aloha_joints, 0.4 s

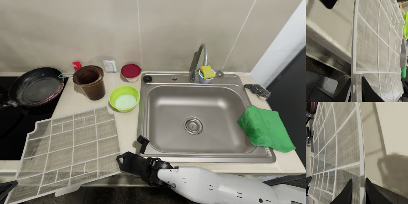R joints -22 -30 75 118 -107 5 -39, 327 184 82, 37 74 -56, -3 -59 -81, 17. L joints 21 110 -93 -108 137 2 43, 230 556 89, 69 -44 -58, 35 -50 79, 13. Torso joints -96. Base. Head 0 54. Camera 160 60 712, 58 -1 -81, 0 -100 1
[0.362, 1.922, -1.632, -1.878, 2.387, 0.042, 0.744, 0.15, -0.388, -0.531, 1.307, 2.062, -1.876, 0.079, -0.687, 0.18, -0.096, 0.000, 0.000, 0.000, 0.000, 0.943]

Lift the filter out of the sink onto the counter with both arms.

[0.356, 1.852, -1.652, -1.806, 2.385, 0.030, 0.763, 0.08, -0.372, -0.515, 1.329, 1.998, -1.851, 0.079, -0.635, 0.13, -0.096, 0.000, 0.000, 0.000, 0.000, 0.943]
